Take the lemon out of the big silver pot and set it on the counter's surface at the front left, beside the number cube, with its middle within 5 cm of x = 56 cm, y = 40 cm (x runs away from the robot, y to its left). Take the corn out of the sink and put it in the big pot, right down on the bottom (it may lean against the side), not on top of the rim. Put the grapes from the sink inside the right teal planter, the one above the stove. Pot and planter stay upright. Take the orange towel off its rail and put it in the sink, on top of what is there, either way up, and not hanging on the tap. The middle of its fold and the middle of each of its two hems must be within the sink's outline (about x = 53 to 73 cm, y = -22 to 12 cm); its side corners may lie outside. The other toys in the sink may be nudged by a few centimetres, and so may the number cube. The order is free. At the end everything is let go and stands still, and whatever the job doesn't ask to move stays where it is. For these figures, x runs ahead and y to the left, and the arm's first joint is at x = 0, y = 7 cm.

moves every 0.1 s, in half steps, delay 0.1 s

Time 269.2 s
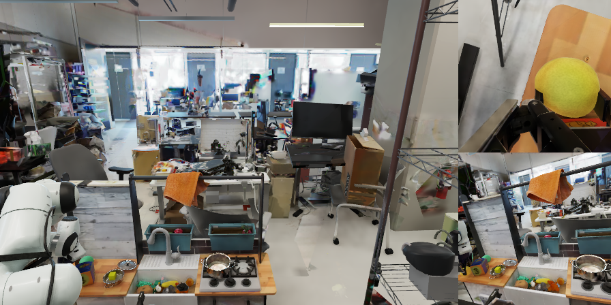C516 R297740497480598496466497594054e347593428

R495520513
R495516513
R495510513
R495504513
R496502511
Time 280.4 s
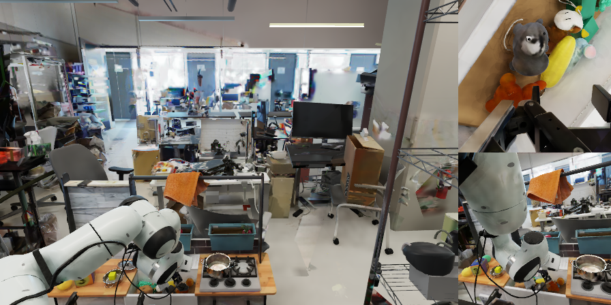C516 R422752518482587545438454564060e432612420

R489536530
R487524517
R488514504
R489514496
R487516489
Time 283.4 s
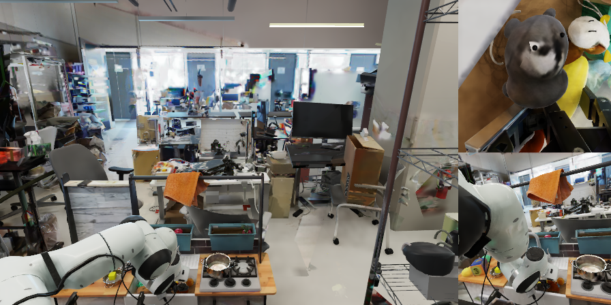C516 R416768524480587546438453562032e427631423

R498512510
R498512510
R498512510
R498512510
R498512510
R498510510
R498510510
R498510510
R498510510
R498510510
R498510510
R498510510
R498510510
R498510510
R498510510
R498510510
R498510510
R503490499
R507470488
R516434470
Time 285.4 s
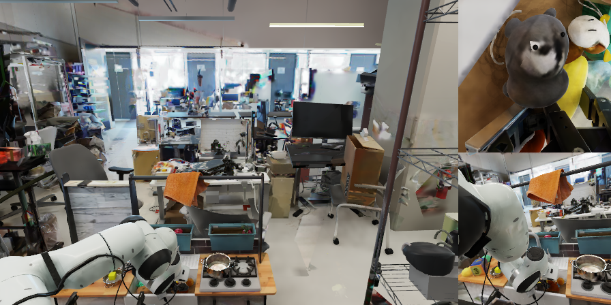C516 R416768524480587545438453563031e428628422

R522400451
R529368438502500501469
R528352425499500502471
R526342418491498501471
R513382424489498502471
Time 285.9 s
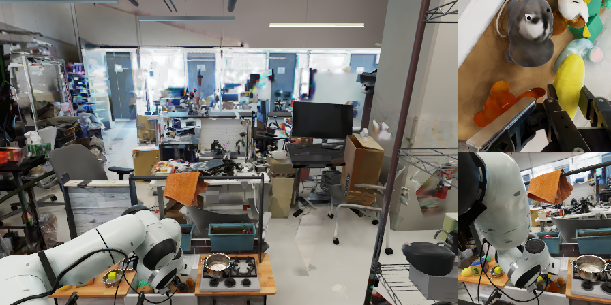C516 R422751520482586548438452562029e432615419

R514380428483498500490
R516372440475502499490
R525354450467504496490
R548342456462506492490
R568336461460508487490
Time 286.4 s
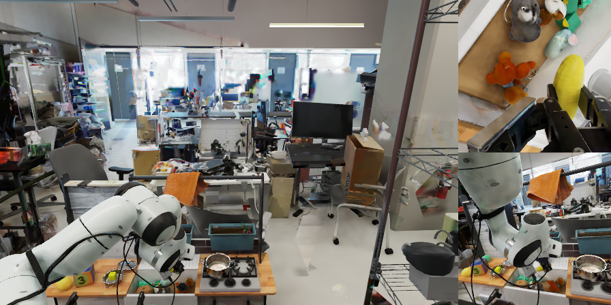C516 R427729515482590539434460564029e432592415

R580368468464508489490
R584404474469510491490
R586438481475510493490
R568470489482510498490
R573490499485510499490
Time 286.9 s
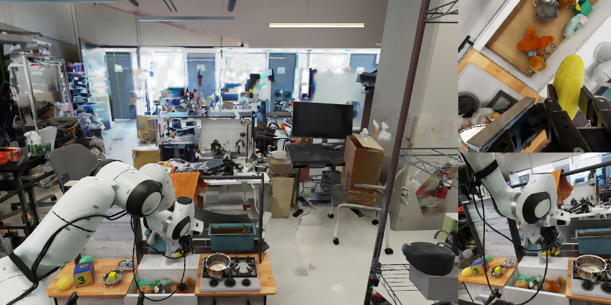C516 R442709513490597522432477569028e424575412

R576500507487508500490
R589504514485508499490
R575508515490506498490
R580512519490504498490
R584516520490502498490
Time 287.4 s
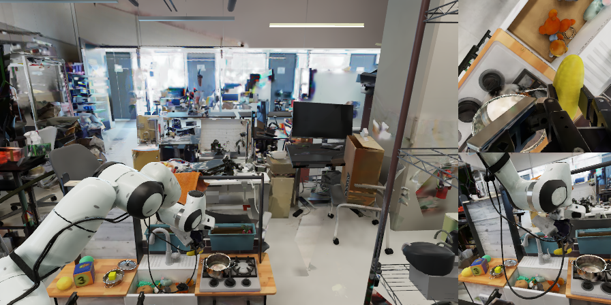C516 R456708513492598516434483573028e426578413

R592518521488500498490
R582516520490500498490
R576516520491500497490
R566516518491500497490
R558514515491500497490
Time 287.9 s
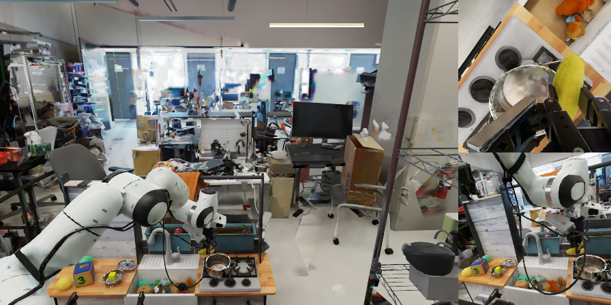C516 R469709516493599511434487574028e428585416

R553512513492500497490
R547510511492500497490
R540510506494500498490
R537508505494500498490
R533508504494500498490
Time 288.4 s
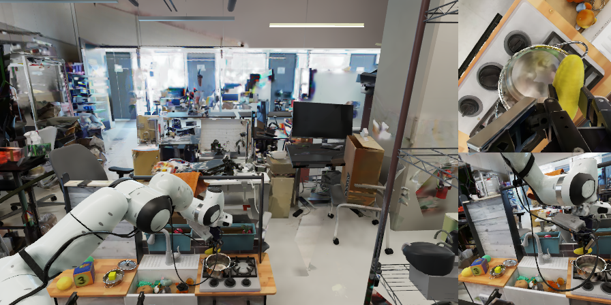C516 R476710518494599509434490574028e429592418

R531506503494500498490
R531506503494500498490
R527506502494500498490
R521506501
R515508499
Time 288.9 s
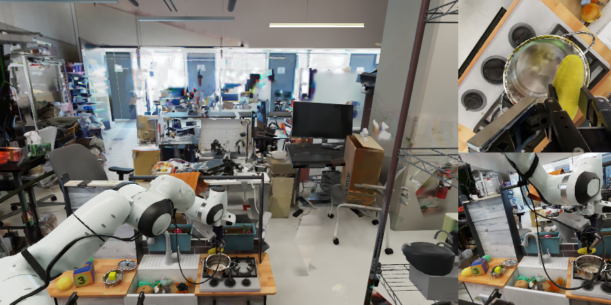C516 R479710518494600508434491575028e429595419

R511506498
R510506497
R510504495
R510504497
R507502498
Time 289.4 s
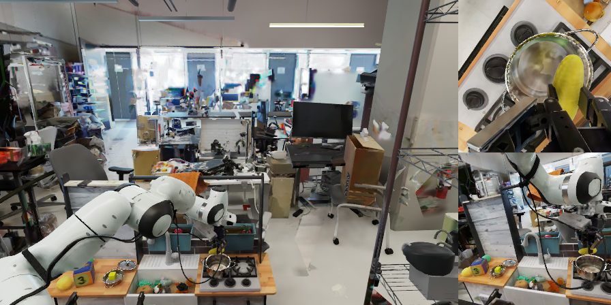C516 R480711518495600506434492575028e429596419

R504502500
hold
hold
hold
hold
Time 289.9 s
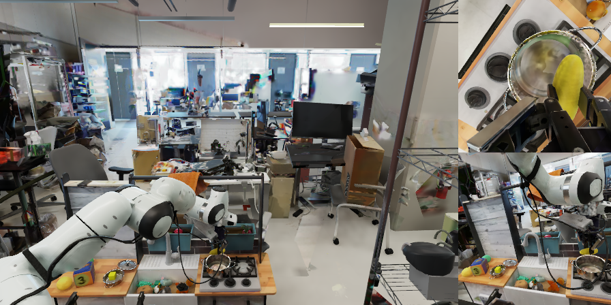C516 R481711518495600506434493575028e429598420

hold
R499516502501502496490
R502532505500504494490
R502562507500506494490
R505580510503506492490
R506572513502508494490
R508568514504508495490
R508556514504508495490
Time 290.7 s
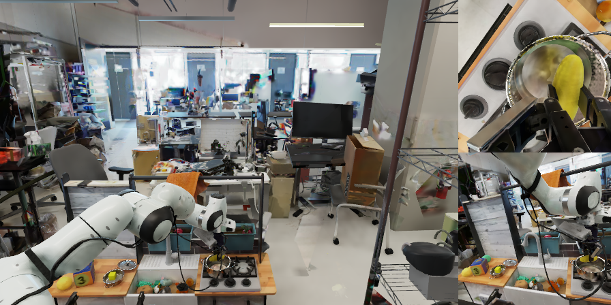C516 R480723517497600504433495574028e429604422

R510546514504508495490
R508538512503508497490
R508532512503508497490
R508520512505508498490
R507518509505508498490
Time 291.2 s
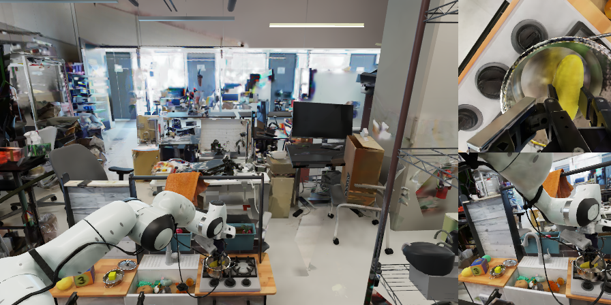C516 R480730518498600504433496575028e428611423

R507516509503508497490
R505518508503506497490
R505520508503506497490
R504524508503506497490
R505518508503506497490
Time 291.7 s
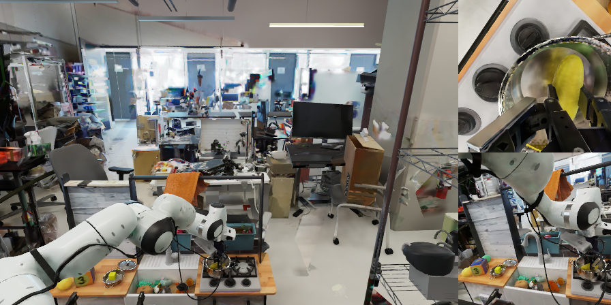C516 R481733518498600504434496575028e428613423

R505512508505506498490
R507506511505506498490
R507502509505506498490
R505502508503506497516
R505502508503506497516
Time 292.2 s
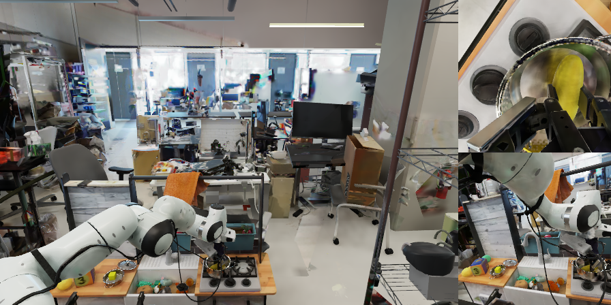C516 R481734518498600505434495575028e428615423

R504502506503506499516
R503504503503506499509
hold
hold
hold
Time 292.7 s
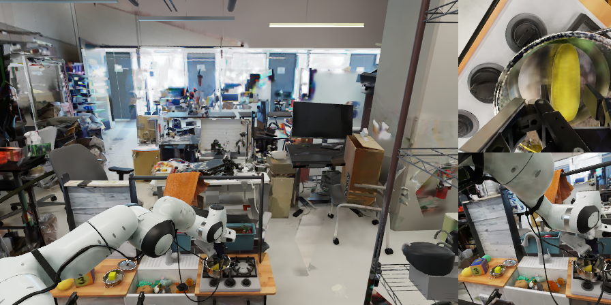C516 R481734519499600506436495577044e428615423

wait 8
R499474497
R498448495
R497408490
R494376481
R459372468498494506500
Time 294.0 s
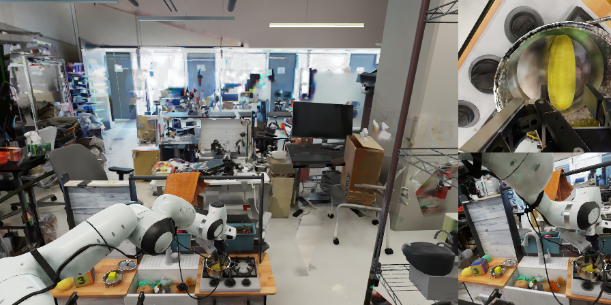C516 R483727522501600508436494577044e428609423

R424380453498490512500
R392422445500486517500
R375458445504484518500
R372486448506482519500
R403496458505484517500
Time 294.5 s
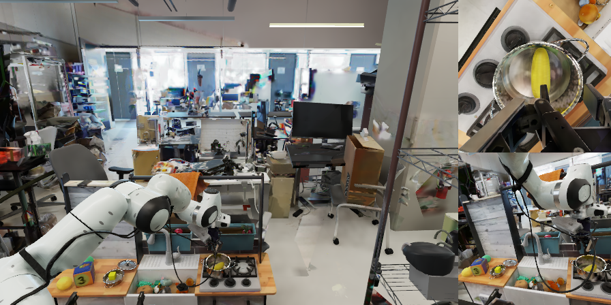C516 R470713518497600509432491573044e427591419

R406498461506484517500
R406492465508484518500
R395490467510482519500
R415486471507486515500
R410488471507486515500
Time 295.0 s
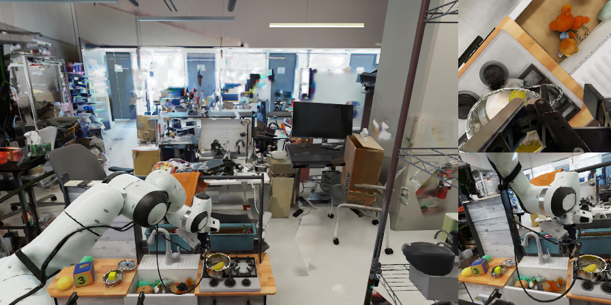C516 R455715515489599511427484567044e426585417

R407492474509484516500
R395496474510482519500
R417494476509486516500
R418500478507486515495
R417506482508486514495
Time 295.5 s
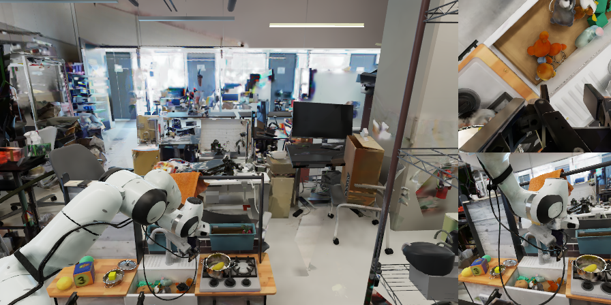C516 R441718513482597514424478561043e426582416

R405512486509484516495
R421508488508488514500
R423516495508488514500
R423528501510488514500
R414538507509488516500
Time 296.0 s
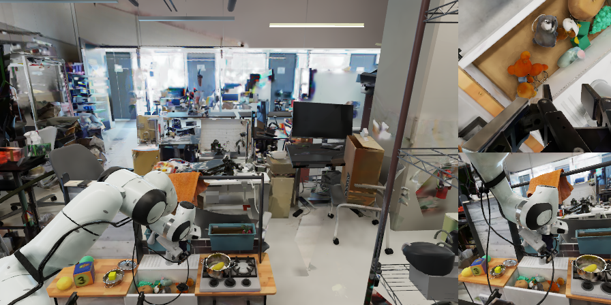C516 R428721512477596515421473555039e426583416

R430534506510490514500
R429540512508490514500
R428544516510490514500
R420548521510488514500
R435538521508490512500
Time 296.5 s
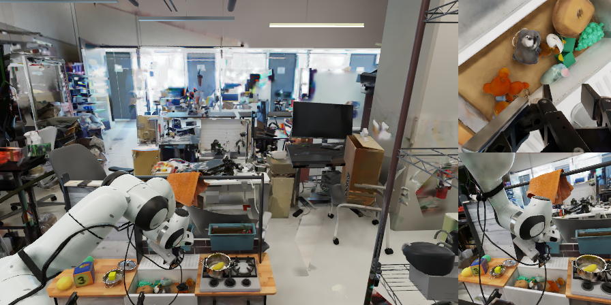C516 R416729513471594516420467549039e426589419

R433542526508490512500
R431544530508490512500
R428546533510488512500
R440540531508490512500
R445536529508492512500
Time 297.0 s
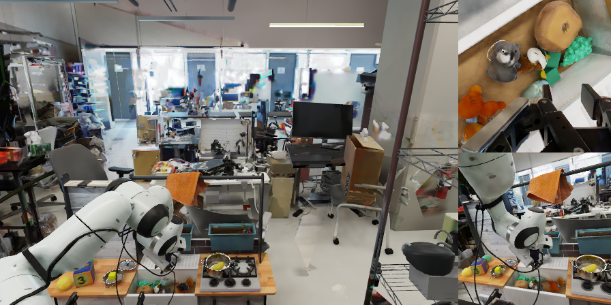C516 R404738515466592516418462544039e426596422

R454532526507494509500
R457526525507494509500
R459522523507494509500
R465518521507494509500
R469514520507494509500
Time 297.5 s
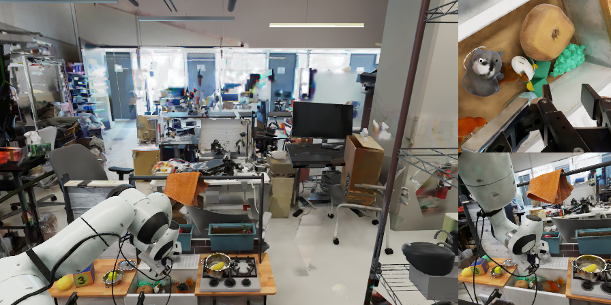C516 R398743517463591517418459541039e424603425

R474512518506496507500
R474510518506496507500
R474510518506496507500
R472510517506496507500
R477506515506496507500
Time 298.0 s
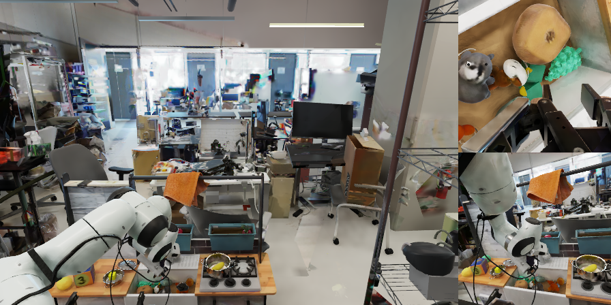C516 R395746518461591517418458539039e424606425

R482504515506496507500
R487500512504496506500
R489498513504498506500
R488496510504498506500
R488496510504498506500
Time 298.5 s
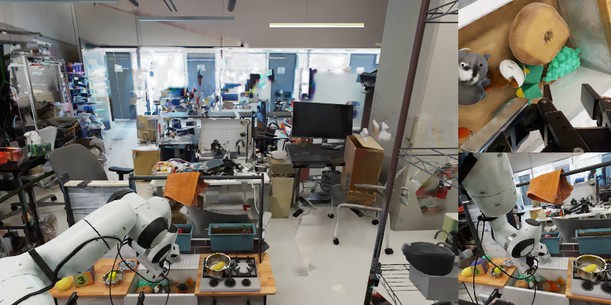C516 R394746519461590518418457538039e424607426

R488498508504498506500
R493500506
hold
hold
hold
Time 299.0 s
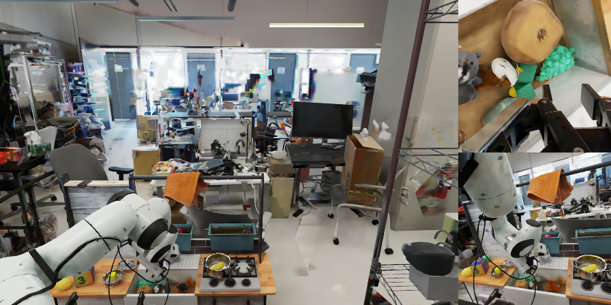C516 R392746520459589519419455537039e424608426

hold
R501496498
R501496498
R500498496
R500498496
R498500495
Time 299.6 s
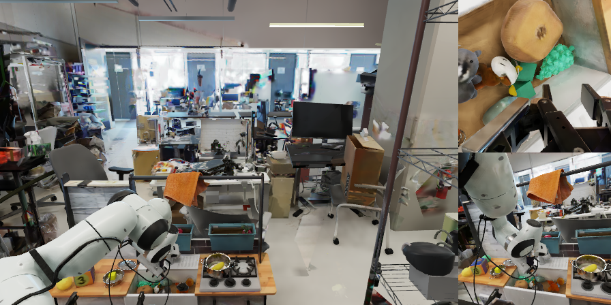C516 R393746520458589519419454537039e424609426

R498500495
R498500495
R486516497498498499509
R474534501498498499509
R460556504498498499508
R450576514
R458572521
R471566528502500494500
